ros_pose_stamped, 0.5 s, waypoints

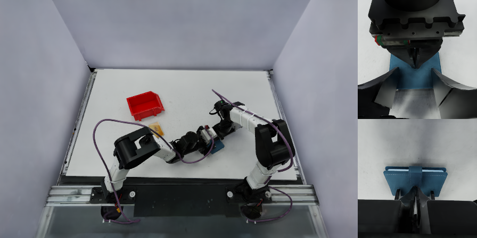R 261 -174 31, 0 1 -100, -86 -51 -1, 3. L 250 -153 33, 45 -84 -31, -88 -48 0, 59. Camera -164 9 946, 51 0 -86, 0 -100 0
right_pose: {position: {x: 0.2612, y: -0.1745, z: 0.0313}, orientation: {x: -0.868, y: 0.497, z: 0.002, w: 0.004}}
right_gripper: {position: 0.0026}
left_pose: {position: {x: 0.2505, y: -0.1527, z: 0.0329}, orientation: {x: 0.696, y: -0.414, z: 0.504, w: 0.300}}
left_gripper: {position: 0.0594}

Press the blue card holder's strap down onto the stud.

right_pose: {position: {x: 0.2638, y: -0.1763, z: 0.0622}, orientation: {x: -0.868, y: 0.496, z: 0.002, w: -0.006}}
right_gripper: {position: 0.0023}
left_pose: {position: {x: 0.2465, y: -0.1473, z: 0.0552}, orientation: {x: 0.712, y: -0.420, z: 0.484, w: 0.287}}
left_gripper: {position: 0.0604}
